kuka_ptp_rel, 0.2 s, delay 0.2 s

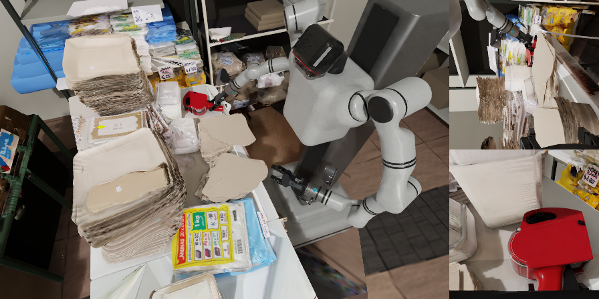R joints -28 117 -82 -86 -152 -30 173, 254 -479 28, 58 -29 -76, -45 -89 -1, 65. L joints 11 -102 168 43 -20 76 89, 152 80 115, 60 -79 -12, -7 10 -99, 65. Camera 503 510 957, -19 -57 -80, -95 31 0

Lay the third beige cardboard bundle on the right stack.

R: GRIP(65.5)
L: PTP_REL {A1 -0.01, A2 0.23, A3 0.15, A4 0.21, A5 -0.18, A6 0.04, A7 0.03}
L: GRIP(65.6)
